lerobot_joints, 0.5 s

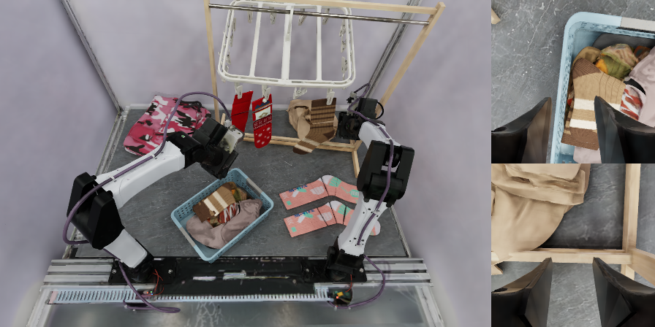R joints -15 114 87 -18 -7 -6, 506 -418 102, 71 -5 -71, -9 -100 -2, 39. L joints -40 89 76 -43 0 1, 288 64 164, 42 -35 -84, -66 -75 -1, 40. Camera -193 1 891, 57 -2 -82, -1 -100 2
{"right_j1.pos": -15.1, "right_j2.pos": 114.1, "right_j3.pos": 86.6, "right_j4.pos": -17.8, "right_j5.pos": -6.8, "right_j6.pos": -6.0, "right_grip.pos": 45, "left_j1.pos": -39.8, "left_j2.pos": 89.4, "left_j3.pos": 76.4, "left_j4.pos": -43.3, "left_j5.pos": -0.5, "left_j6.pos": 1.4, "left_grip.pos": 46}

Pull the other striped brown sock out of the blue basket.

{"right_j1.pos": -14.0, "right_j2.pos": 114.1, "right_j3.pos": 87.7, "right_j4.pos": -13.9, "right_j5.pos": -6.9, "right_j6.pos": -6.2, "right_grip.pos": 47, "left_j1.pos": -44.5, "left_j2.pos": 97.0, "left_j3.pos": 81.0, "left_j4.pos": -54.2, "left_j5.pos": -0.7, "left_j6.pos": 0.0, "left_grip.pos": 35}
